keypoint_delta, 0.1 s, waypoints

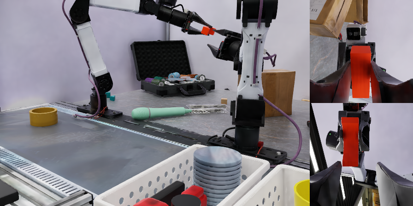R 213 53 1236, -32 -24 92, -30 94 14, 49. L 195 23 1299, 95 32 -3, 31 -94 -15, 25. Camera 339, 0 23 97, 100 0 0

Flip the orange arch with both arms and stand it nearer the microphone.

R512501481495494496493502498 L491505501492522508508474500
